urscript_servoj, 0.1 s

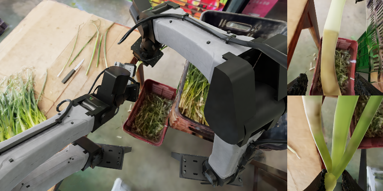R joints 35 119 99 -53 -6 66, 375 68 147, 18 25 -95, -49 -82 -30, 19. L joints -24 66 23 -4 -8 -14, 281 106 116, 67 -16 -73, -16 -99 7, 55. Camera 55 5 615, 34 9 -94, 11 -99 -5
servoj([0.6038, 2.0712, 1.7230, -0.9286, -0.1027, 1.1514]) # right
rq_move(203) # right
servoj([-0.4210, 1.1564, 0.4045, -0.0665, -0.1448, -0.2440]) # left
rq_move(107) # left

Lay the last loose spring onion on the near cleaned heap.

rq_move(236) # right
servoj([-0.4181, 1.2162, 0.4328, -0.0067, -0.2004, -0.2082]) # left
rq_move(106) # left
